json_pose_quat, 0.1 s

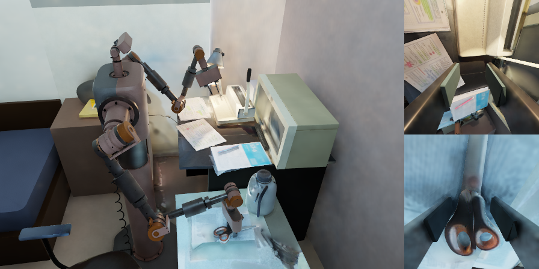R 466 -414 -113, 9 3 -100, 22 -97 0, 51. L 506 359 239, 37 0 -93, 93 0 37, 35. Camera 198 -1307 1071, 11 82 -56, 99 -14 0
{"right": {"position": [0.466, -0.414, -0.113], "rotation": [0.007, -0.992, -0.113, -0.047], "gripper": 0.051}, "left": {"position": [0.506, 0.359, 0.239], "rotation": [0.133, 0.695, 0.695, 0.132], "gripper": 0.035}}

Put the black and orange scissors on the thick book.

{"right": {"position": [0.465, -0.413, -0.092], "gripper": 0.044}, "left": {"position": [0.504, 0.361, 0.238], "rotation": [0.130, 0.693, 0.696, 0.132]}}
